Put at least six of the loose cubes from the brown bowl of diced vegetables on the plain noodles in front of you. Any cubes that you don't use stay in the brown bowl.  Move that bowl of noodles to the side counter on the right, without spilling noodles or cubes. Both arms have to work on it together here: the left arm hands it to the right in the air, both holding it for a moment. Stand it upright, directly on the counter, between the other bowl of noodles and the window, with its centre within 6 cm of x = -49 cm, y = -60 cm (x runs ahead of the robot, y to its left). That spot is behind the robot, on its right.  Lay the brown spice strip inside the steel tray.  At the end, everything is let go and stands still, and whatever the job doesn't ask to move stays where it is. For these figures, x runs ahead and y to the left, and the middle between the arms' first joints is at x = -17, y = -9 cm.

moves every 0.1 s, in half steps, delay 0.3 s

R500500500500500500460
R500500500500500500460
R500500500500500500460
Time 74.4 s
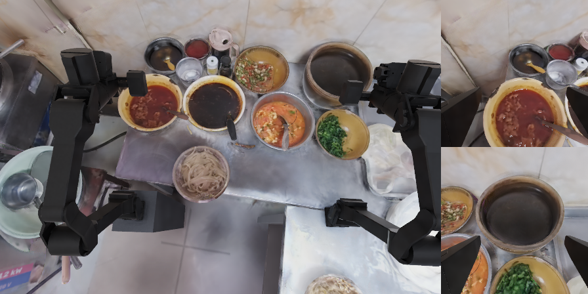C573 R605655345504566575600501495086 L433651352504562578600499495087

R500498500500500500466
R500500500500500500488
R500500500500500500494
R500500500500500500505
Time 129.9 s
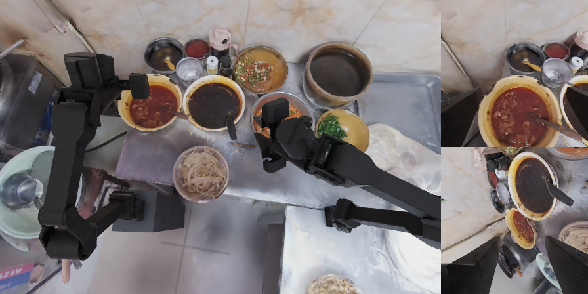C573 R525652313453560564510576436046 L436652349507563578600495495086

L582570381480512456500
L572578377476512455500
L561586376471512459500
L548588382468512461500
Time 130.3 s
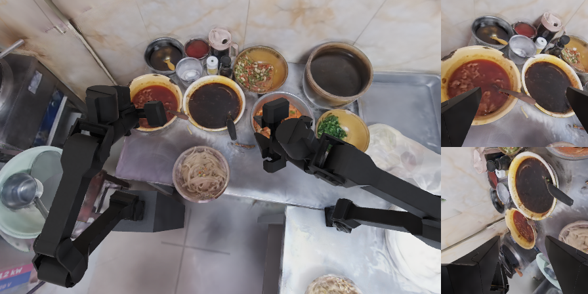C573 R525652313452560564510576436046 L452661330529564571595469489086

L538586396468512467500
L528582411469510471500
L521570428473508479500
L514554447478504485500
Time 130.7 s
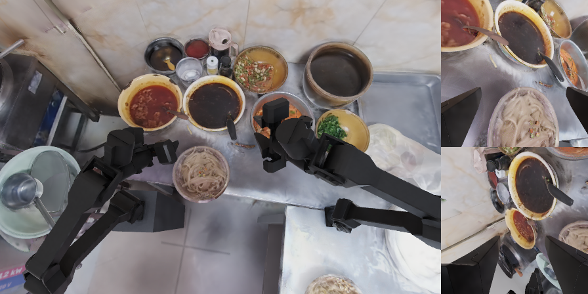C573 R525652313452560564510576436046 L464678306551566555582443492086

L507530469486504491500
L502514487495502497500
L500502497
hold
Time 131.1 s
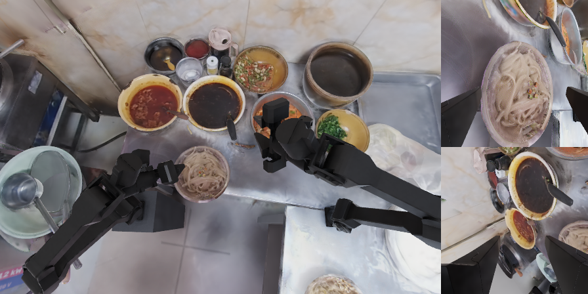C573 R525652313453560564510576436046 L468690292563565542572431499086

hold
hold
hold
hold
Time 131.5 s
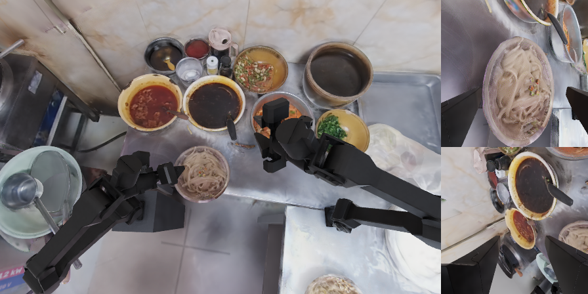C573 R525652313453560564510576436046 L468690291564565541572430499086

L500520503
L501566504
L503604506
L503592503
L501544501
L501506501
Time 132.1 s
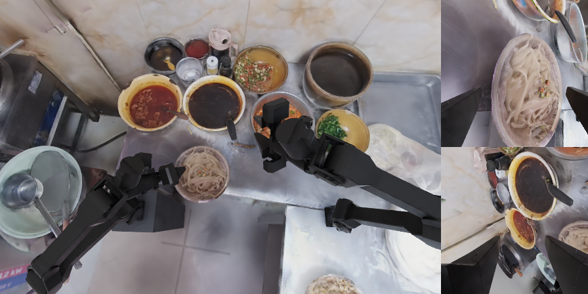C573 R525652313453560564510576436046 L468699292564565541572430499086

hold
hold
hold
hold
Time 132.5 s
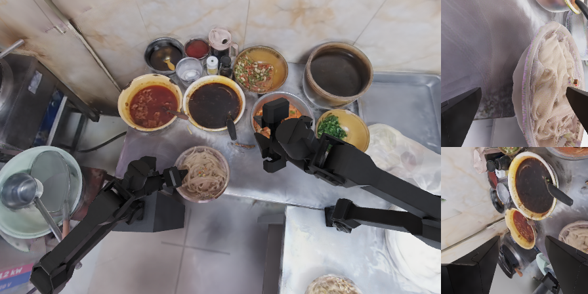C573 R525652313453560564510576436046 L468707292564565541571430499086

L500500500500500500460
L500500500500500500460
L500500500500500500460
L499500501500500500460
L500500500500500500472
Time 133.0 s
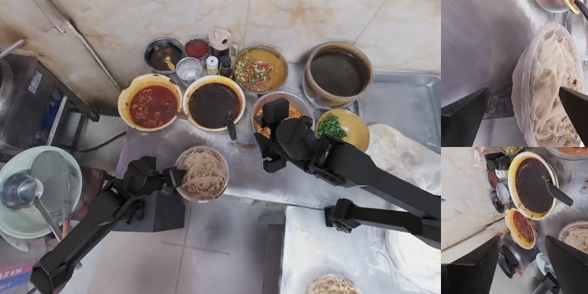C573 R525652313453560564510576436046 L468707292564565541571430499061

L500500500500500500483
L501498499500500500487
L500498500500498500487
L500498500500500500487
